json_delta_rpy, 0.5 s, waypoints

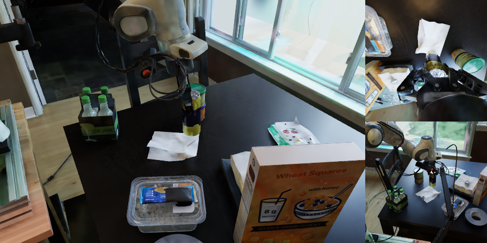R 577 -338 172, 17 -9 -98, 47 88 0, 58. Camera 197 -922 602, 43 69 -58, 85 -52 0

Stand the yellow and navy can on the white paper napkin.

{"arm": {"position": {"x": -42.1, "y": 25.9, "z": -53.7}, "rotation": {"roll": 0.8, "pitch": 1.2, "yaw": -0.5}, "grip": 0.20}}
